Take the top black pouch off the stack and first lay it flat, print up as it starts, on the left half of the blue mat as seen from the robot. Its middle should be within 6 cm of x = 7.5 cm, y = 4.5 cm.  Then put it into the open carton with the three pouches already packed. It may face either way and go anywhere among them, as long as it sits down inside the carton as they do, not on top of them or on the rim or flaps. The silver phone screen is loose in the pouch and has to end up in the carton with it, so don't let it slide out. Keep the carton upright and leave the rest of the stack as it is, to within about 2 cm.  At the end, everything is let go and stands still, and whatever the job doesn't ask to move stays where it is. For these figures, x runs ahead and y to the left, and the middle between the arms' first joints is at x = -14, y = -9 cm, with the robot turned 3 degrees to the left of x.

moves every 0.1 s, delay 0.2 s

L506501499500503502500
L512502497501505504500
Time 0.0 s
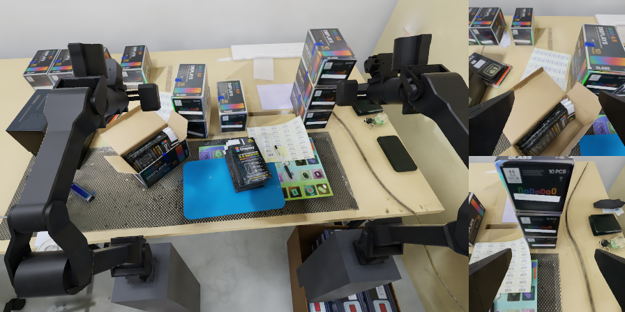C554 R583613389492566575600503508087 L429607378492561579600500510087

L515503497501507505500
L513503496501507505500
L513503497501506504500
L513502497501506505500
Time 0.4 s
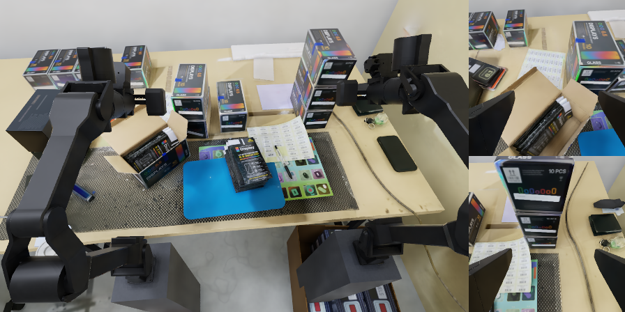C554 R583613389492566575600503508086 L434608377496560580600504502086

L513502497501507505500
L514503496501507505500
L514503496501507505500
L512502497501506505500
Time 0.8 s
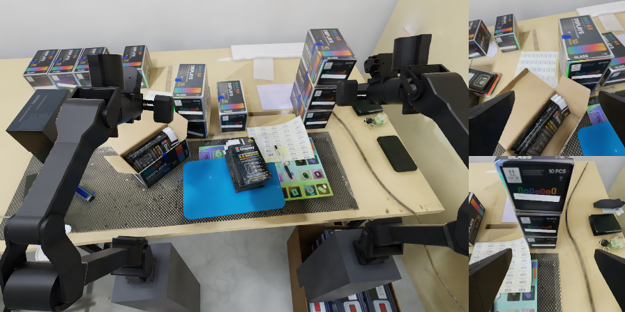C554 R584613389492566575600503508086 L439609376499559580599511493086

L511502497501507505500
L512502497501507505500
L514504497501508505500
L514504496501508505500
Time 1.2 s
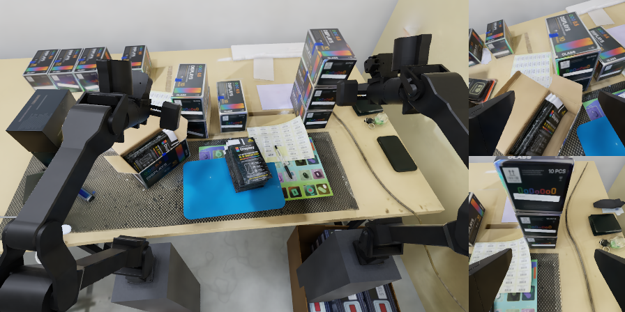C554 R584613389492566575600503508086 L445611375504559581597518482086

L510502497501505504500
L510502498501505504500
L512503497501507505500
L513505496501508506500
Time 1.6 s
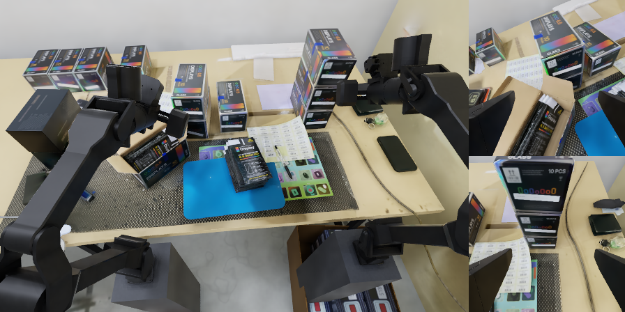C554 R584613389492566575600503508086 L450612373508558581594523475086

L514504496502508506500
L508503498501505504500
L508503498501505504500
L511503498501507505500
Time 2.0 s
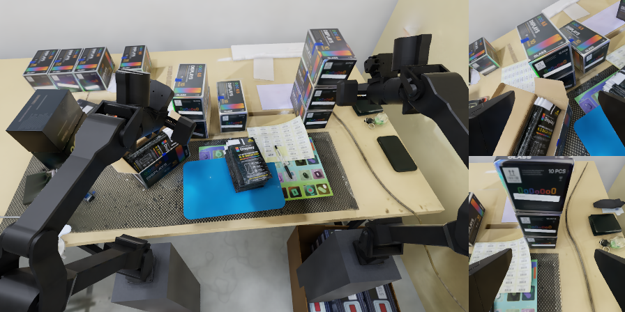C554 R584613389492566575600503508086 L455614372512558581589530465086

L514505496501509506500
L512504497501508506500
L512505497501508506500
L513505497501509506500
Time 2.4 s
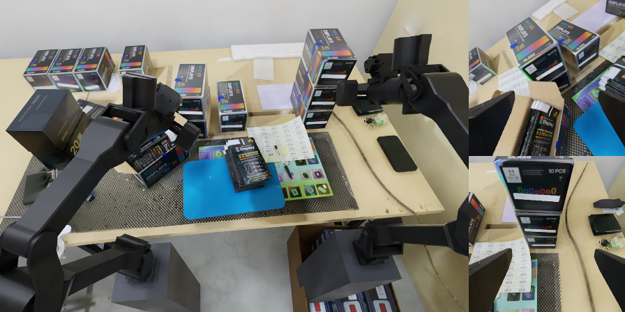C554 R584613389492566575600503508086 L459615371516558580583537458086

L514506496501510507500
L511505497501508505500
L511506497502508505500
L511506498502509506500
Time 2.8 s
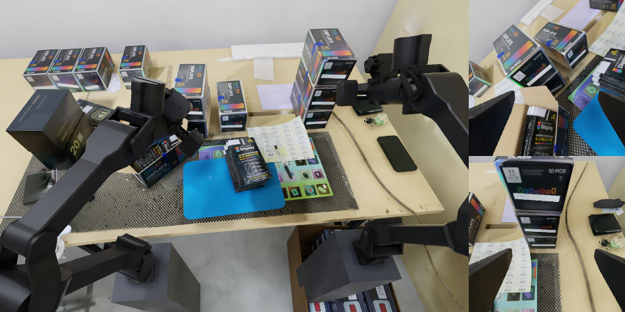C554 R584613389492566575600503508086 L464617370521558579573544448086

L514507497501510507500
L510504498501507506500
L510506497501508506500
L510507497501509506500
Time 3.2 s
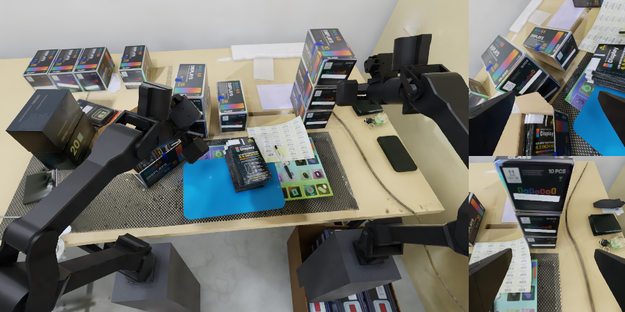C554 R584613389492566575600503508086 L469620369526559577563550440086

L513508497501511508500
L508505499501507505500
L508505499501507505500
L510507498501509507500
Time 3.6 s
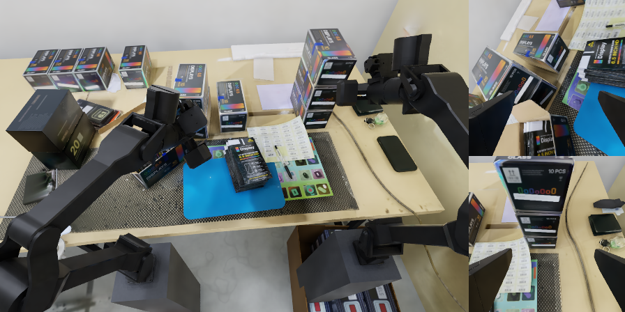C554 R584613389492566575600503508086 L473623367531560574549556434086

L512508497502511508500
L512509498502512508500
L512508498502512508500
L511508498501511508500
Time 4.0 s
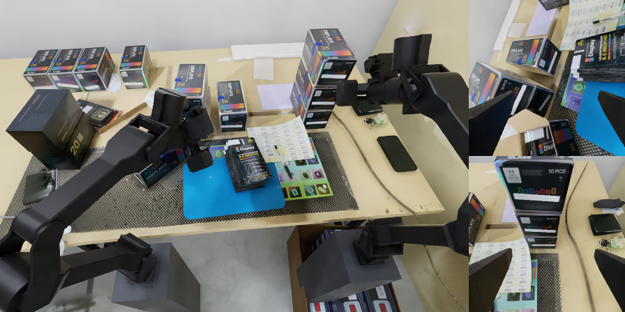C554 R584613389492566575600503508086 L477626367535562570534561429086

L511509499501511508500
L511509499502512508500
L509509499501511507500
L510508500501511508500
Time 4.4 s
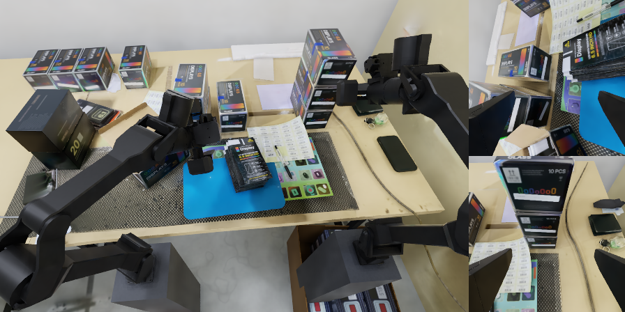C554 R584613389492566575600503508086 L482629366539565565516565426086

L511509500502512509500
L509508499502511507500
L508509499501511507500
L509510500501512508500
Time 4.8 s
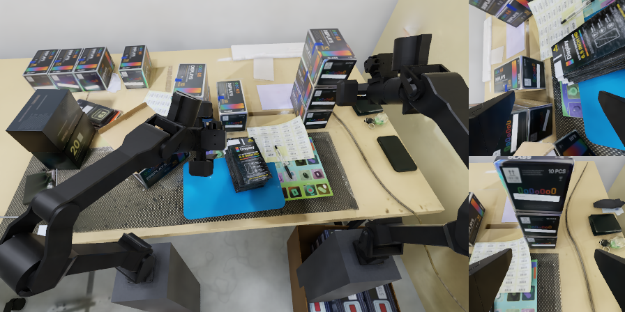C554 R584613389492566575600503508086 L485632366542568561499567426086

L509508501502511508500
L509509501502511508500
L509510501502512509500
L507508501501510507500
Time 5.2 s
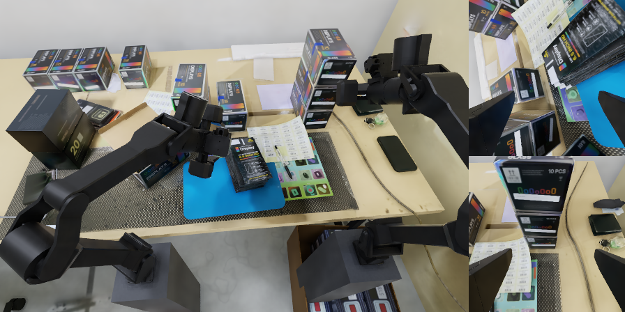C554 R584613389492566575600503508086 L489637366544571555479567429086

L507508501501511507500
L508510501501513508500
L507509502502511507500
L506509501502510507500
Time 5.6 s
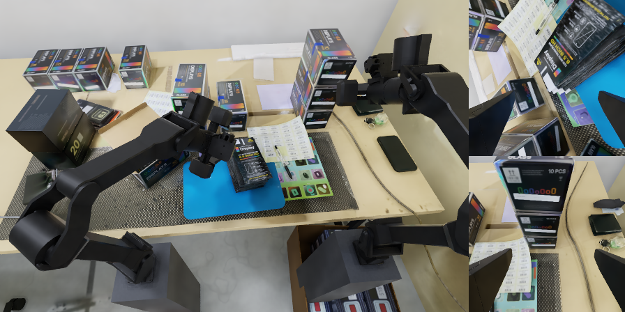C554 R584613389492566575600503508086 L492641366544576548460565435086

L507509502502511508500
L507508502502511508500
L506508502501510507500
L505508502501509506500
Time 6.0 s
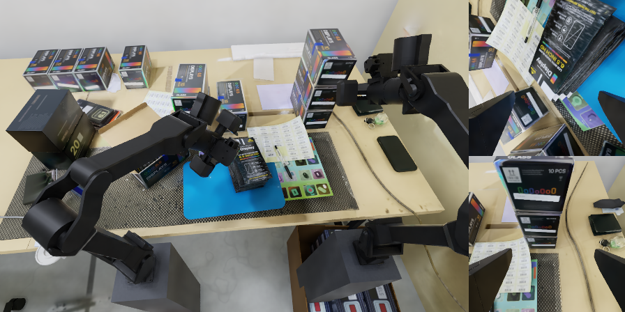C554 R584613389492566575600503508086 L494644366544579544446562443086

L505508502501509506500
L504507502501507505500
L504505502501507505500
L504505502501506504500
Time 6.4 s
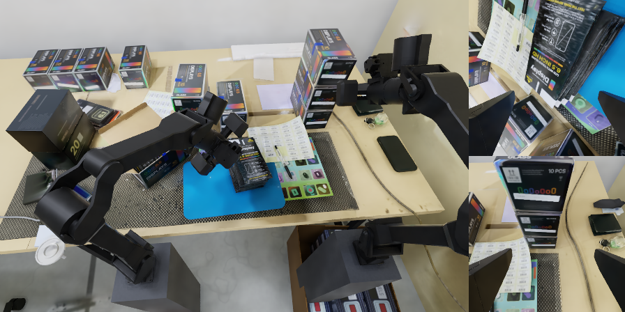C554 R584613389492566575600503508086 L496647367542582539435557451086

L503504503501506504500
L503504502501506504500
L503503502501505503500
L502504501501504503500
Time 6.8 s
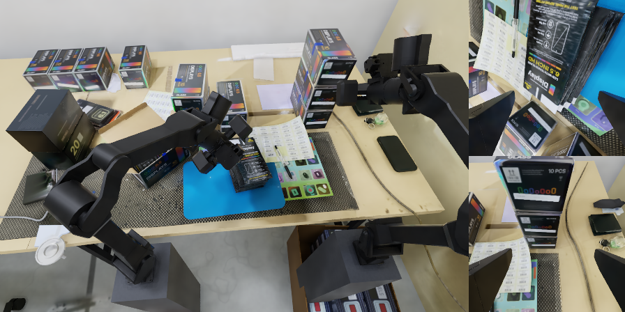C554 R584613389492566575600503508086 L498650368541584536427554457086

L501503501501503502500
L501503502501503502500
L502503502501503503500
L502503502501504503500
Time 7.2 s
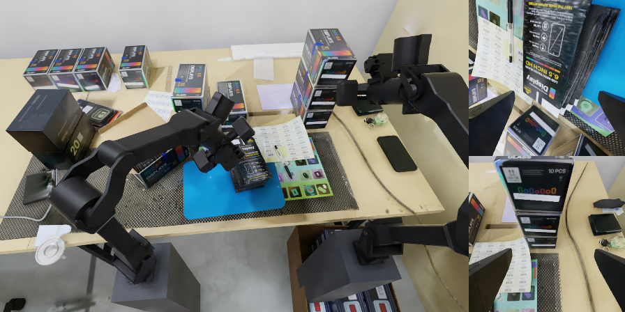C554 R584613389492566575600503508086 L499651368540585534423551462086

L502503501500504503500
L502503501500504503500
L503504502501505503500
L503503502501505503500
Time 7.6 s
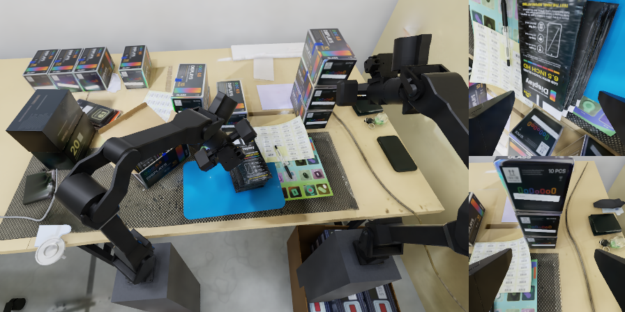C554 R584613389492566575600503508086 L499653368538586533419549466086

L502504502501504503500
L501502501
hold
hold
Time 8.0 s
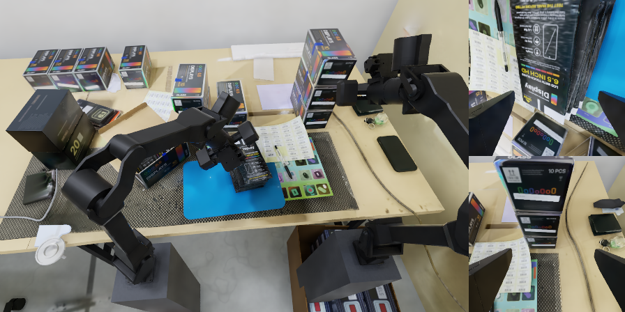C554 R584613389492566575600503508086 L500654369537588531416546471086

hold
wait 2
L503505500
L507509500
L508513500
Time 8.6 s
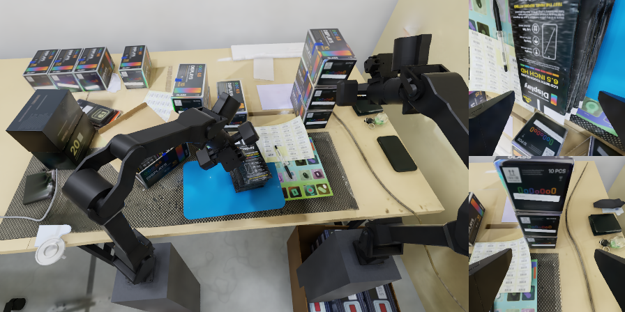C554 R584613389492566575600503508086 L500655369537588531416546472086

L508513500
L506510500
L504511500
L502512500
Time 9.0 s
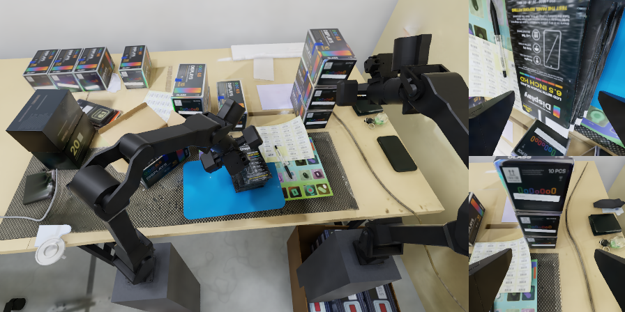C554 R584613389492566575600503508086 L503659369537588531415546472086

L501516499
L502515500
L502510500
L501508500
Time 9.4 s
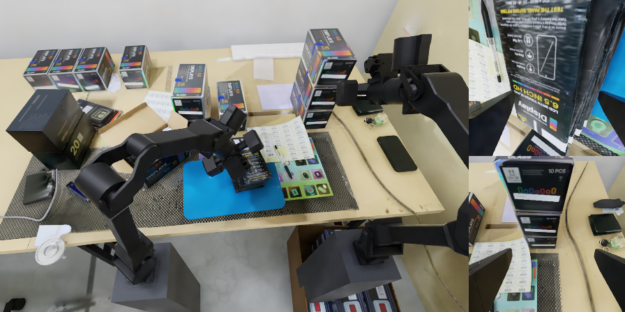C554 R584613389492566575600503508086 L504664369537588531415545472086

L500508500
L500509500
L500508500
L496505499
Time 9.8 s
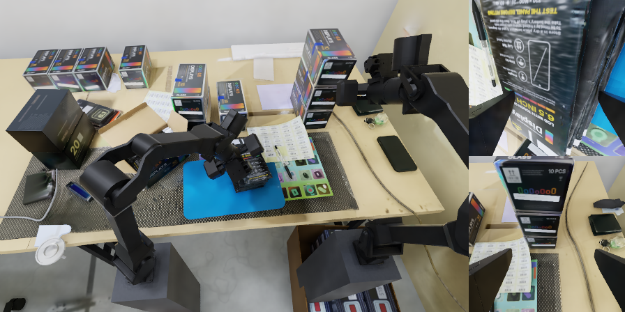C554 R584613389492566575600503508086 L505668368537588531415546472086

L493501499
L488501497
L485501495
L489500496
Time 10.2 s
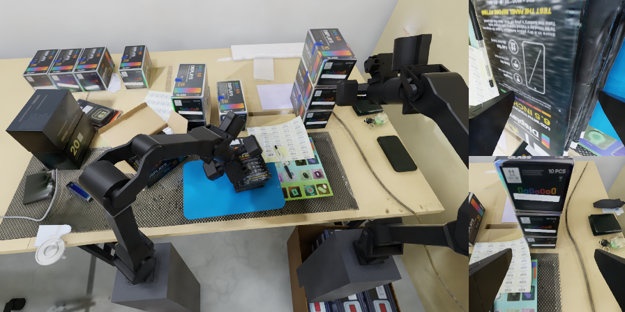C554 R584613389492566575600503508086 L503668368538587532416546472087

L489501496
L487500496
L489501496
L489500496
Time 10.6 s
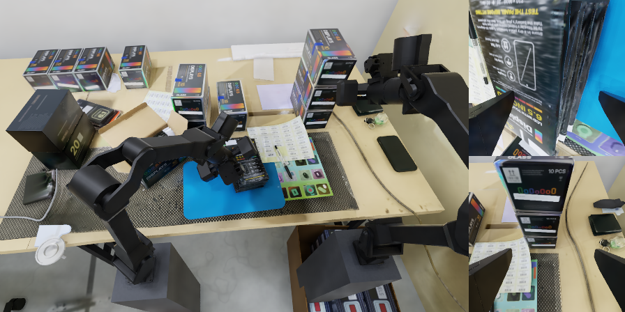C554 R584613389492566575600503508086 L499668367537587532416546472087

L487500496
L489500496
L491500497
L492501497
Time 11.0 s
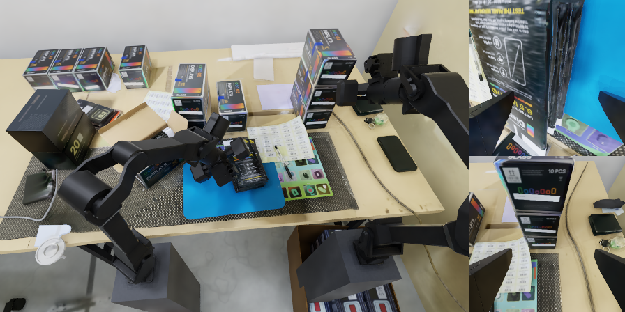C554 R584613389492566575600503508086 L494667365538587532416546472087

L494495498501500498500
L497488499502500496500
L498488499502499495500
L501488500505498490495
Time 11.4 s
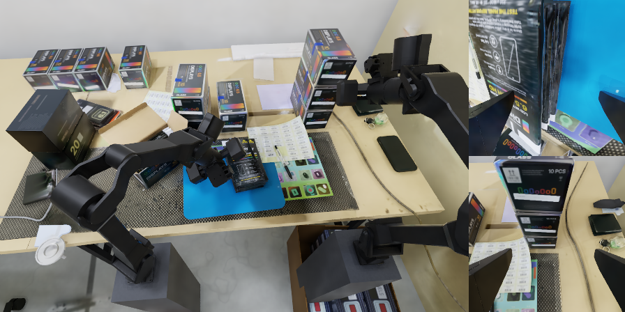C554 R584613389492566575600503508086 L492666365539586532417548472087

L501490499508497485495
L500490499510496482500
L501490498509496482500
L501490499509496483492
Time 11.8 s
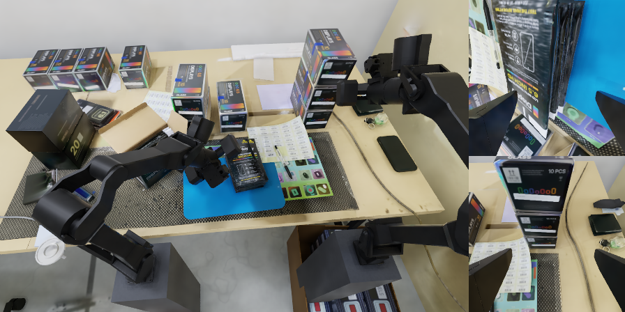C554 R584613389492566575600503508086 L492661364552574542428565475082

L500491499509496483492
L500492499510496482495
L500492498510496482500
L501495498506497489500
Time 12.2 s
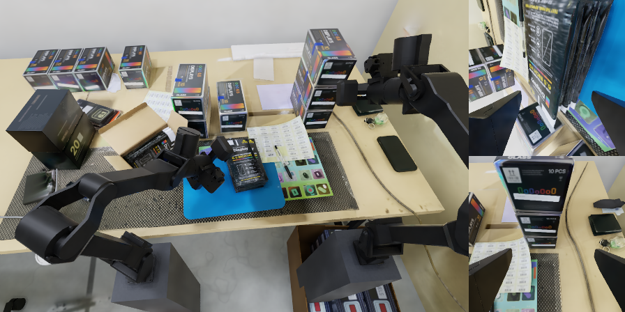C554 R584613389492566575600503508086 L492658364563556553445581480072

L500499499501499497500
hold
hold
hold
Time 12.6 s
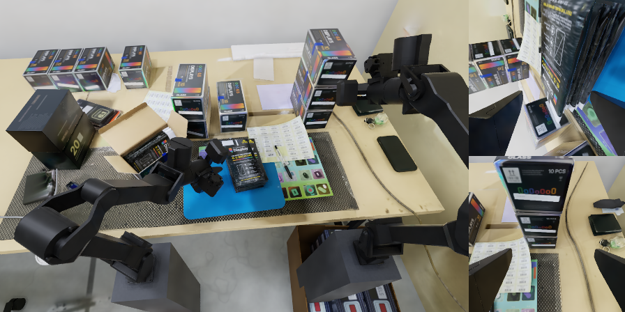C554 R584613389492566575600503508086 L492657363568544558456588484069

hold
L504500503501500498500
L507501505502500497500
L507501505501500497500
L505502504501499498495
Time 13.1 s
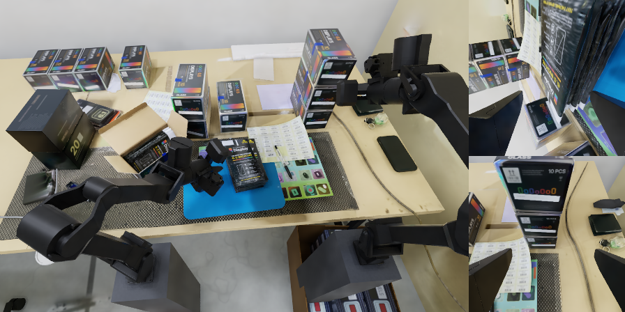C554 R584613389492566575600503508086 L493657364568543559457589485069

L506501505501499497495
L506501504501499497500
L505501504
L504501503501500498500
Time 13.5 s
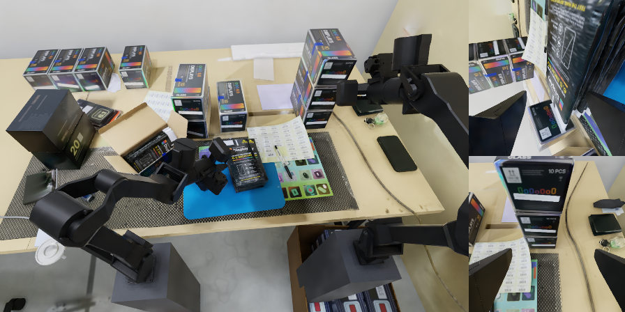C554 R584613389492566575600503508086 L496657366570539560461591486065

L504502503
L504502503500500498500
L504501503
L503500503501499498500
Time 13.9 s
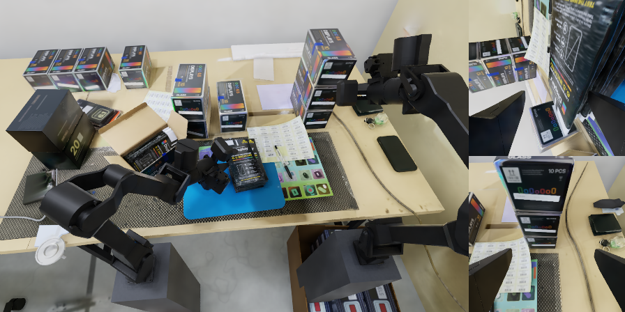C554 R584613389492566575600503508086 L497658367571537560463592487064

L503500502
L501502501500500499483
L499503500499500500483
L498502500500500500480
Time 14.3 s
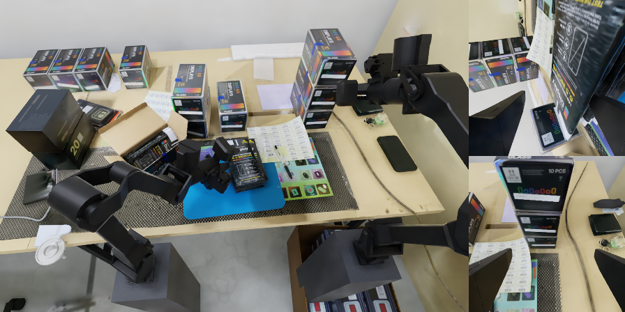C554 R584613389492566575600503508086 L499658368571535561465593488058

L497502499500500500492
L498502499500500500476
L498502499500500500494
L499498500500500500474
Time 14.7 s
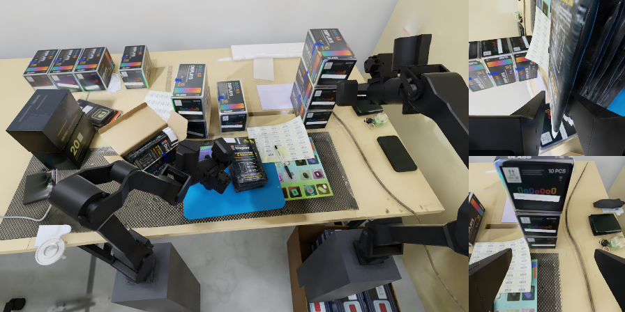C554 R584613389492566575600503508086 L498659368571535561465593487026

L499495500500500500491
L500496500500500500493
L500499500500500500494
L500499500500500500495
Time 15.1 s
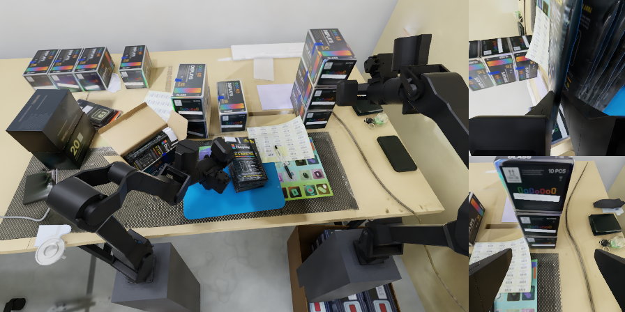C554 R584613389492566575600503508086 L497658368571535561465593487006

L500499501500500500495
hold
hold
hold
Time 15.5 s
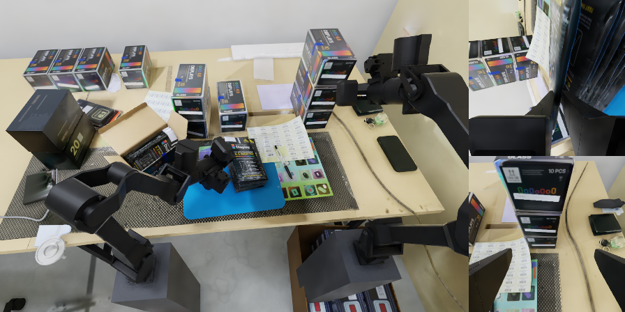C554 R584613389492566575600503508086 L497658368571535561465593487006

hold
L496496498500498501495
L493492495499497502495
L491490494499497503495
L490490494499497503495
L491489494500497503495
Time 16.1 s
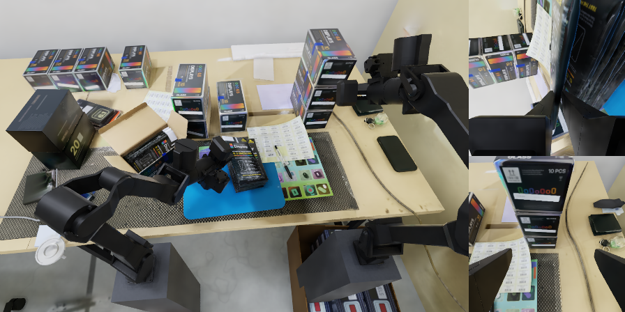C554 R584613389492566575600503508086 L495655366569537563464592486006

L494494497500497502495
L494497495
L491496493499498501495
L488496492499497502495
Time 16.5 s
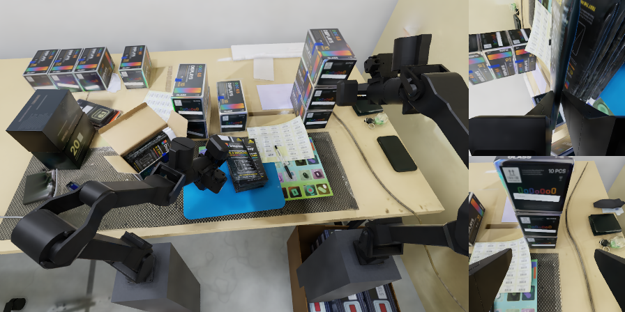C554 R584613389492566575600503508086 L493652365565539565461591484006

L488495492499497503495
L488495492500497502495
L492497494
L491498495500498502495
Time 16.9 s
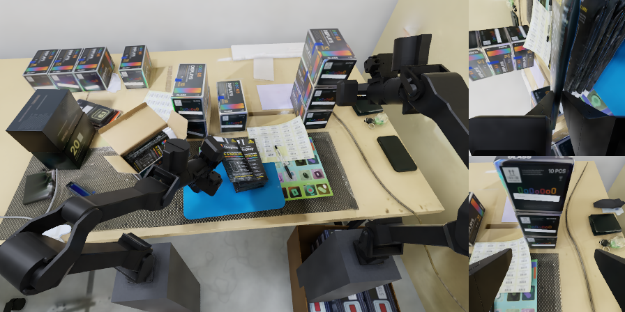C554 R584613389492566575600503508086 L489650362562541566459590482006

L490499493499498502495
L488499491499497502495
L487498491499497502495
L487498491499497502495
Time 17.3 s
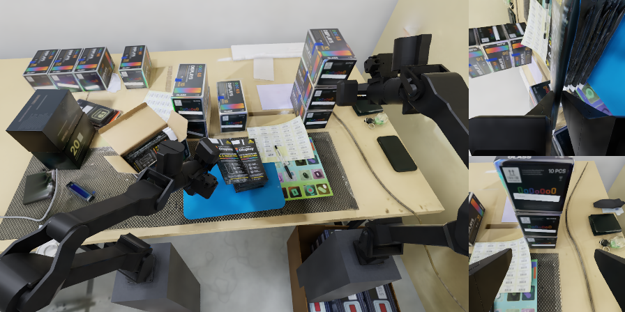C554 R584613389492566575600503508086 L485649359560543568458589481006

L492498495
L492500494499498502495
L489501492499497502495
L488502491499497503495
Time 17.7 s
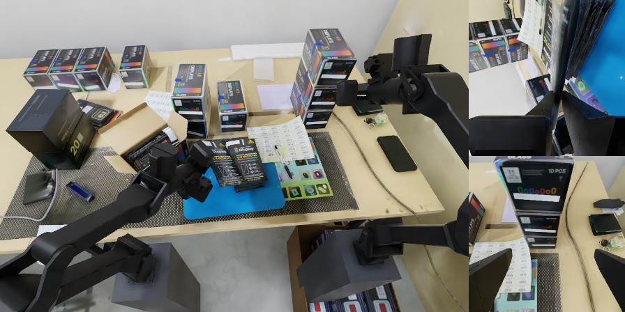C554 R584613389492566575600503508086 L481648356556545569457588479006

L488501491499497502495
L488500491499497502495
L492501494
L492503495500497502495
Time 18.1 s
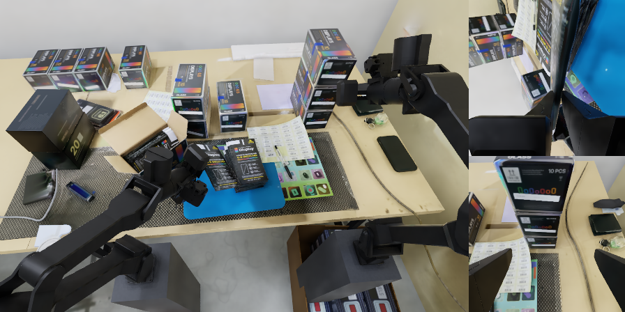C554 R584613389492566575600503508086 L476648352552548571455586476006

L491505493499496503495
L489508491498496504495
L489507491498496504495
L490505492499496503495
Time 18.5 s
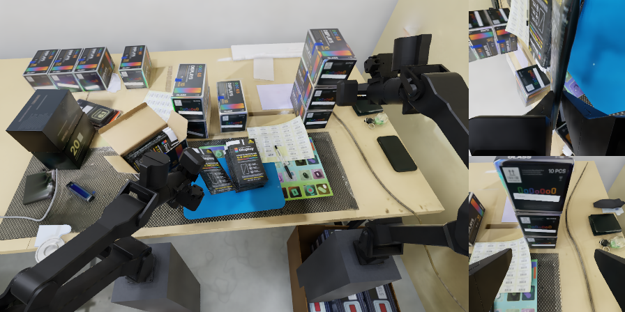C554 R584613389492566575600503508086 L473650350547550573453584473006

L493503495500496502495
L496507497499496502495
L498509498498496503495
L498510498498496503495
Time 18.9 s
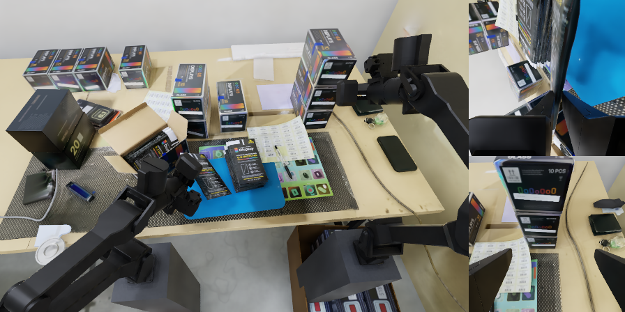C554 R584613389492566575600503508086 L470652347542553574451582470006

L499509498498497502495
L499509498498497502495
L499507499499497502495
L498507499499497502495
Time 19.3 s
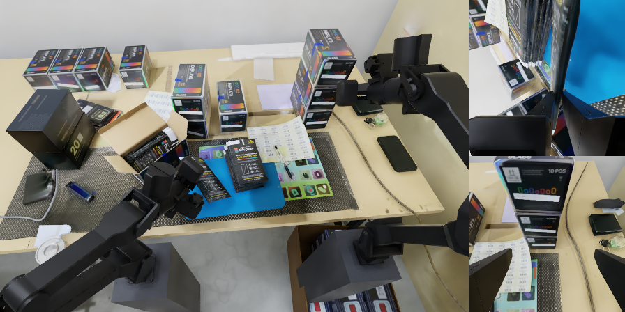C554 R584613389492566575600503508086 L469655346536556574449579465006

L499506499499498502495
L499506499499498502495
L500505499
L499505500
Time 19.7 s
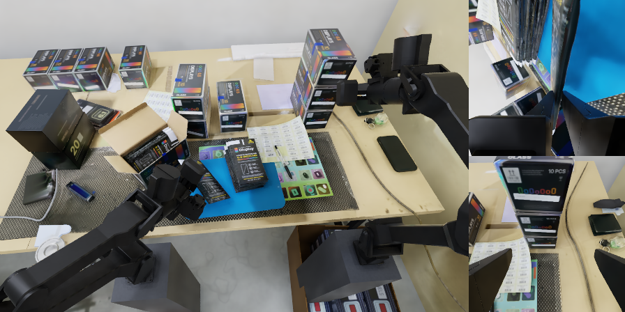C554 R584613389492566575600503508086 L469657346532558575448577463006

L500504500
L499505500
L500505500
L500505500
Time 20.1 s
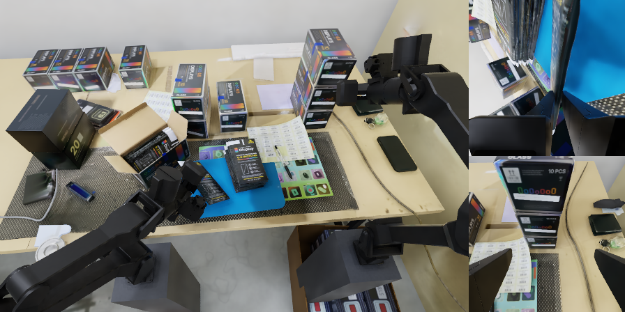C554 R584613389492566575600503508086 L469659346531558575448577462006

L500505500
L500505500
L500505500
L500504500
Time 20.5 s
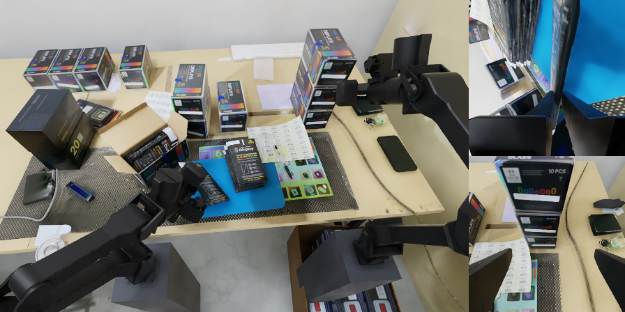C554 R584613389492566575600503508086 L469661346531558575448577462006

L500503500
hold
hold
hold
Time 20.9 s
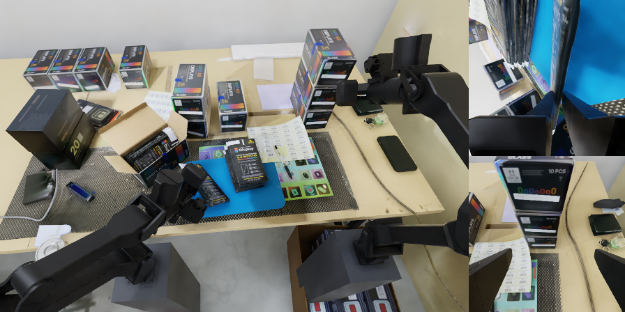C554 R584613389492566575600503508086 L469662346531558575448577462006

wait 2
L501498500500499500514
L502495502500499500511
L502499502498502499522
L501505502497504499507
L502508501496505498519
